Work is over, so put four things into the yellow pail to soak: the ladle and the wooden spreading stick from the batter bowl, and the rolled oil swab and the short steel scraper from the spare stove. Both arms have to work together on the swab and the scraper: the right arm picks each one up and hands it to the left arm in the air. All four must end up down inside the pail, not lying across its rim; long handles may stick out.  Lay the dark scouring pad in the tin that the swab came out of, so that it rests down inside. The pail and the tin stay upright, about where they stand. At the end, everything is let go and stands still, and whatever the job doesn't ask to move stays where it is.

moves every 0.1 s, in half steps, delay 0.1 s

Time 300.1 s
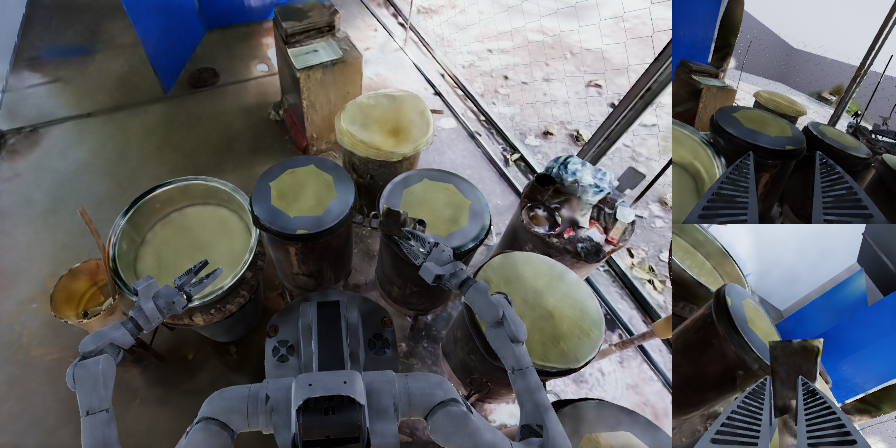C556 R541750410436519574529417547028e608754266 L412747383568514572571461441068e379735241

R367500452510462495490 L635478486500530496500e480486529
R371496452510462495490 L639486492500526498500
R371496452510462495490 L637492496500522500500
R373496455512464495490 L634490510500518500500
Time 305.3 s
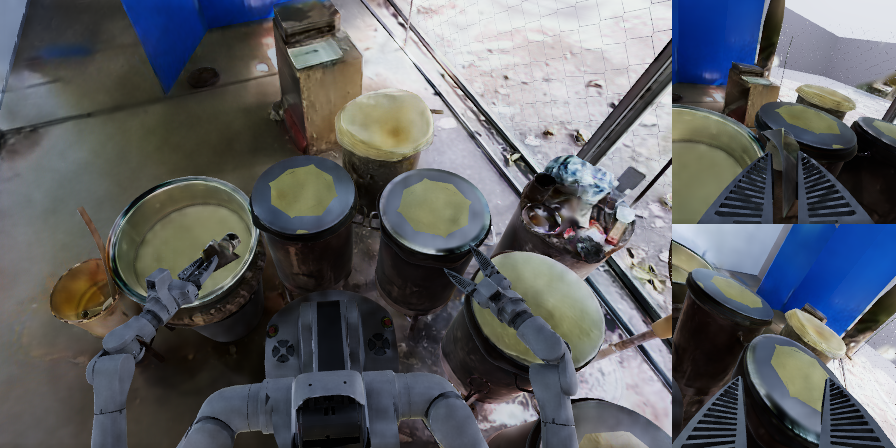C556 R591747391466534588570447548093e599743237 L395757396535529589592475472027e381736237

R640516506479552516512e521492518 L361528510491464511490
R638514508481552517516e530498534 L363526510491462509490
R638508510483552517512 L363524510491460509490e489494513
R640506508485554519511 L365520508489460507490e484490521
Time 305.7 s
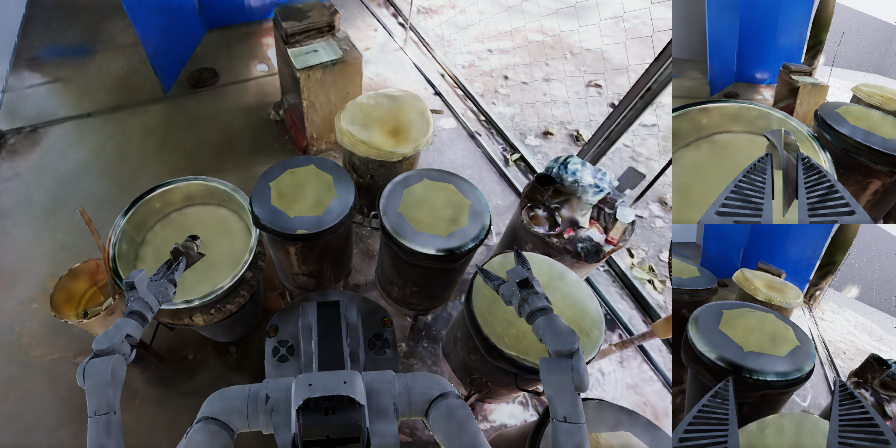C556 R620749392494544590590463524112e604741242 L367762398507536593598481499027e381736238

R640506508484554521506 L365520506487460507490
R640506510486552521500 L367520504486458505490
R637502514491552519500 L368518500484456503490
R635502518493552520500 L366512496484456501490
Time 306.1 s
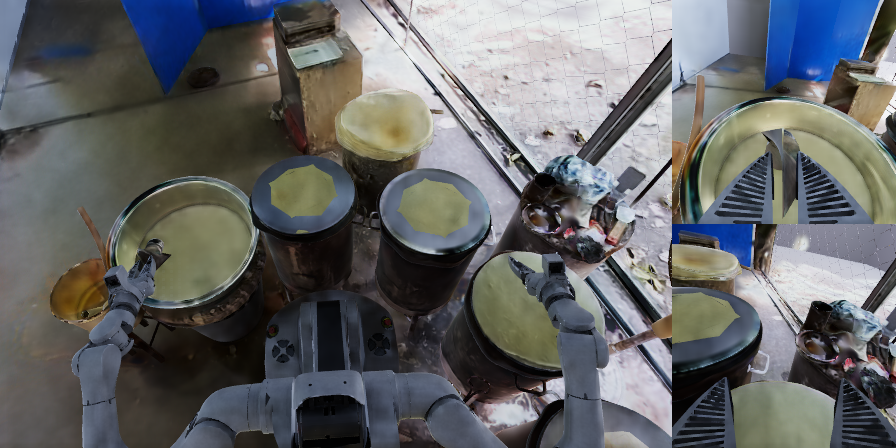C556 R649751394521554582597479489119e613740258 L338767398477545587594487531027e377734244

R633506520495550520500e533474599 L366510496484456499490
R633508522497550520500e530454576 L366508492484454497490
R635522522495550520500 L364502490484452495490
R628530531497544516500 L360498490486450493490
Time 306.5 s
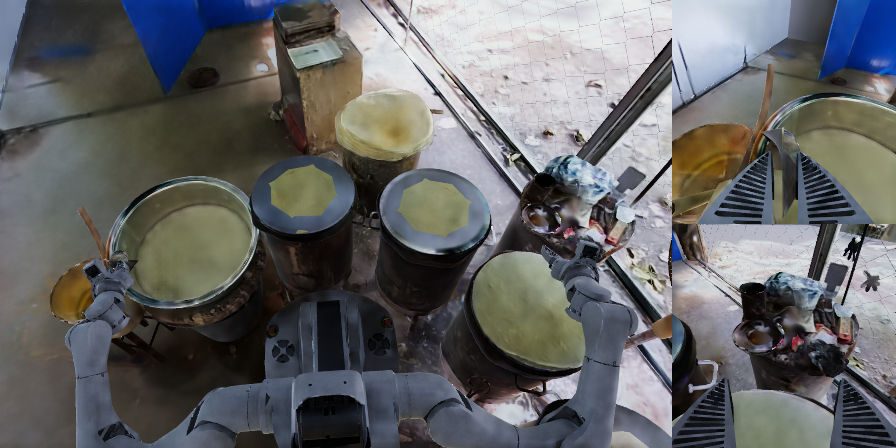C556 R679756398541564565587494451119e620735279 L308773395450557565575492565027e370728261

R623530539501540514500 L359496488488450493490
R590532537501526510500e506460553 L370500488490454493490
R560528532500514504500e503470536 L378502491494458494490e495402602
R525522518 L412500496498470498490
